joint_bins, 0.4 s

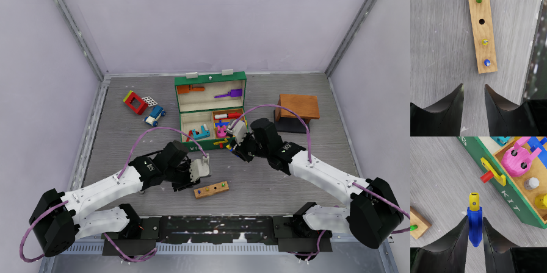R joints 37 71 42 -11 -14 -17, 255 -75 133, 45 65 -61, 85 -52 7, 16. L joints -49 62 38 -31 17 28, 144 88 98, 12 -60 -79, -99 -15 -4, 24. Camera -159 17 955, 50 2 -87, 0 -100 -2

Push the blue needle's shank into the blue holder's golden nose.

139 147 131 170 115 117 0 123 138 130 134 133 133 68
